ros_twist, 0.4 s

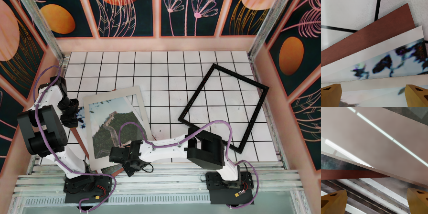R 75 96 13, 11 9 -99, 58 -82 0, 62. L 291 395 64, 2 0 -100, 99 14 2, 64. Camera -165 1 948, 50 -1 -87, -2 -100 0

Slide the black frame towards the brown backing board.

right_twist: {linear: {x: 0.027, y: 0.022, z: 0.004}, angular: {x: 0.02, y: -0.01, z: 0.00}}
right_gripper: {position: 0.061}
left_twist: {linear: {x: 0.113, y: -0.074, z: 0.001}, angular: {x: 0.10, y: -0.08, z: -0.70}}
left_gripper: {position: 0.052}
